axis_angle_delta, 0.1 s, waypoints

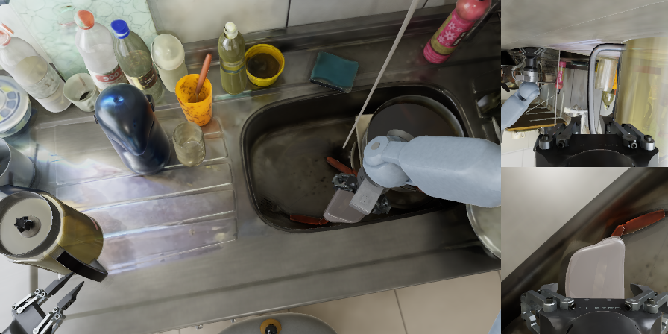R 422 -251 53, -1 0 -100, 66 75 -1, 103. L 307 374 273, 61 -79 1, 79 61 -11, 28. Camera 195 53 1112, 32 -5 -95, -16 -99 0

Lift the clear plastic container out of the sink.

right position: 0.1 0.1 -1.0; rotation: -0.11 -0.86 0.50 0.1; gripper: 10.3
left position: -0.8 1.0 -0.2; rotation: 0.06 0.92 0.40 0.7; gripper: 2.8
